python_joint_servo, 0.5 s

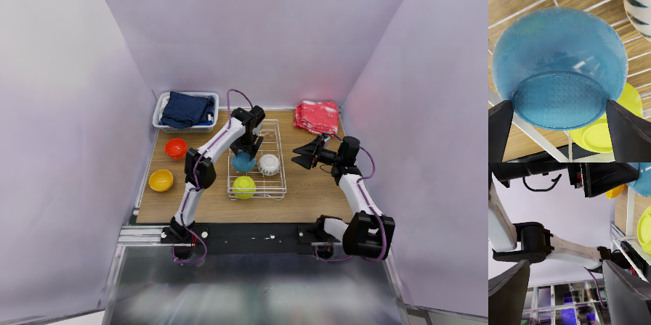R joints -9 64 39 5 -71 70, 266 -171 262, 46 88 -12, -6 -10 -99, 57. L joints -38 128 130 -84 -1 -13, 332 36 149, 12 -7 -99, -43 -90 1, 72. Camera -165 49 952, 49 -1 -87, -1 -100 1
right.servo_j([-0.160, 1.122, 0.673, 0.090, -1.233, 1.228])
right.gripper.move(0.057)
left.servo_j([-0.670, 2.237, 2.273, -1.462, -0.013, -0.231])
left.gripper.move(0.072)

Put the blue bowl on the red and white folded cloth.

right.gripper.move(0.056)
left.servo_j([-0.567, 2.070, 2.240, -1.446, 0.189, -0.351])
left.gripper.move(0.031)
